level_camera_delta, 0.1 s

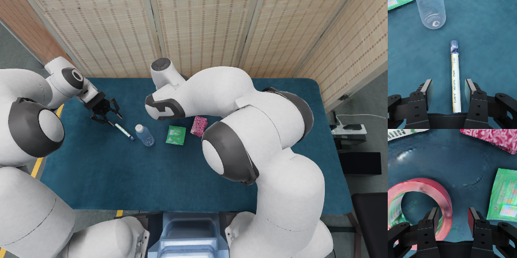R -118 840 440, 1 100 -2, 0 -2 -100, 38. L -397 826 384, 45 81 -37, -65 1 -76, 40. Camera 903, -2 93 37, 100 2 0

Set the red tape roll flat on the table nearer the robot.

R497518508502499501501 L500501496499499501500
